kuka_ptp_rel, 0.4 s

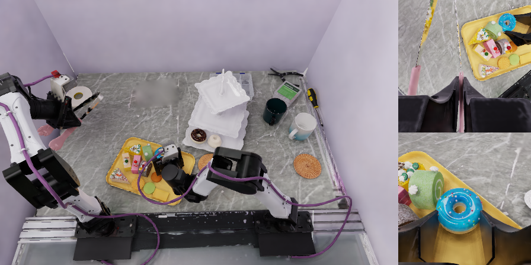R joints 72 128 54 57 46 13, 262 120 30, 89 41 -21, 41 -91 -1, 58. L joints 33 89 94 -86 43 63, 279 376 257, 47 -52 -72, -60 -78 17, 5. Camera -192 7 941, 52 -3 -85, -3 -100 2

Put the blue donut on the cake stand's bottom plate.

R: PTP_REL {A1 -4.28, A2 -26.36, A3 -12.19, A4 -20.83, A5 -16.52, A6 -1.66}
R: GRIP(17.9)
L: GRIP(0.0)
